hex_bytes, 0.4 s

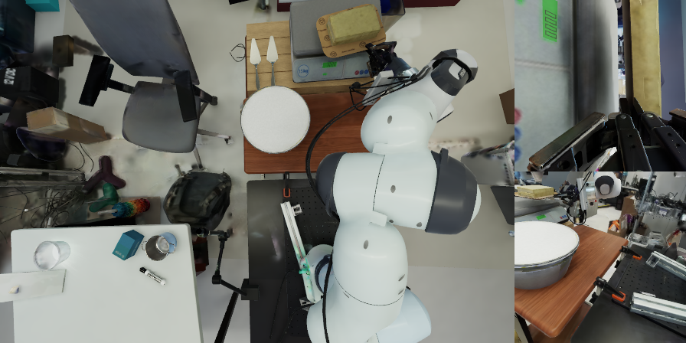R 347 680 497, -43 24 87, -4 -97 25, 6. Camera 844, -8 99 8, 100 8 0

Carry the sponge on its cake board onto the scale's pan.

85A8A2A247FC72F83FFFF
